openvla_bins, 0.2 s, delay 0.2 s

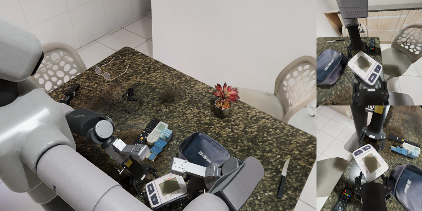R 86 292 881, -50 44 74, 25 -75 62, 70. L -27 280 900, 63 74 24, -55 63 -55, 70. Camera 927, 0 -70 -72

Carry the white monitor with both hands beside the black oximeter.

121 119 136 130 126 137 254 122 117 138 127 133 133 255
